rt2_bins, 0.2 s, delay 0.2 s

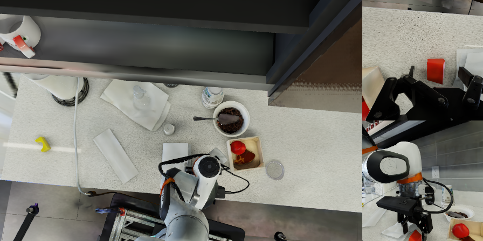R 318 -44 27, 0 0 -100, -23 97 0, 88. Camera 232 20 1462, 19 5 -98, 27 -96 0

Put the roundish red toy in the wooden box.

0 128 128 128 128 127 128 12
